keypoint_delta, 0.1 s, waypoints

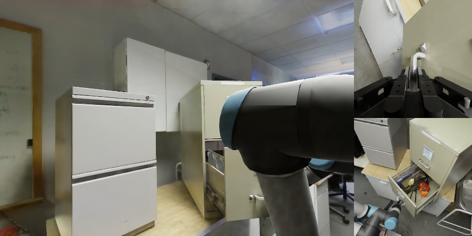R 371 312 709, -60 67 43, -12 -61 78, 12. Camera 539, 0 -3 100, 100 2 0

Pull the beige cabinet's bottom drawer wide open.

R505499472500493509503507491
